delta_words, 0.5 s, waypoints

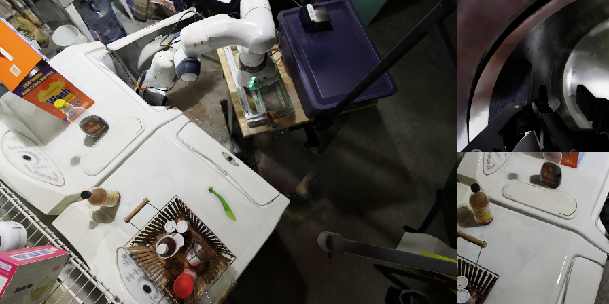R -522 1343 553, -39 75 -54, -47 -66 -59, 34. Camera 930, 0 96 27, 100 0 0

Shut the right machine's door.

R right 6 up 10 away 11 tipnear 1 open 1
